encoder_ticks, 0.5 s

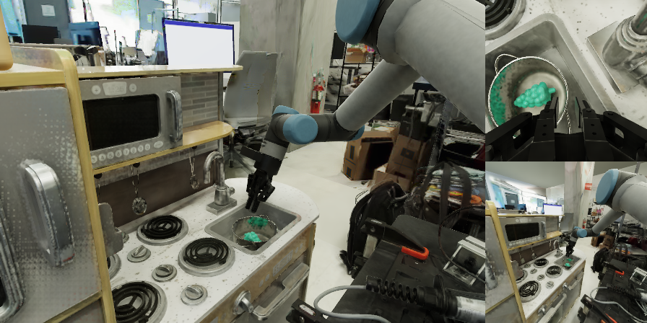R joints -214 -26 68 -120 -68 -101, 727 -223 33, 6 41 -91, 91 -40 -12, 22. Camera 225 394 466, 62 -70 -35, -74 -67 3
-390,1752,2821,677,1277,899,22

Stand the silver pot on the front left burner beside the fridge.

-384,1770,2816,662,1278,906,21
